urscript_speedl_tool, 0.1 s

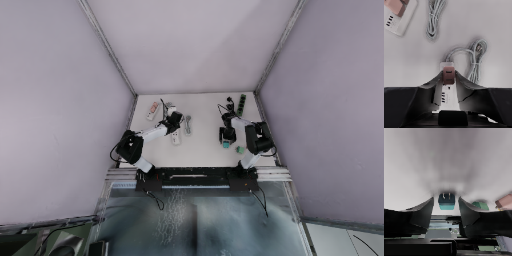R 222 937 419, 0 100 1, 100 0 -7, 62. L -166 859 540, -13 66 74, 99 1 16, 26. Camera 958, -3 86 50, 100 4 0

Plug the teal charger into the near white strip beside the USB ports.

speedl(in_tool([0.000, 0.000, 0.000, 0.00, 0.00, 0.00]), a=5) # right
rq_move(169) # right
speedl(in_tool([-0.018, 0.010, 0.014, 0.00, 0.00, 0.00]), a=5) # left
rq_move(221) # left
